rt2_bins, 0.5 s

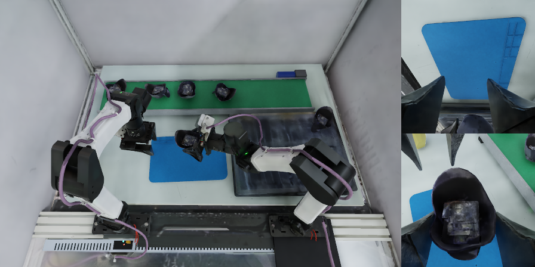R 267 68 143, 35 92 -18, 94 -34 5, 76. L 256 211 123, -3 5 -100, 100 -5 -3, 56. Camera -173 9 950, 50 2 -86, 1 -100 -2

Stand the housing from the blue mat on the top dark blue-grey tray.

0 129 83 131 128 126 110 68 128 128 128 128 128 128 86
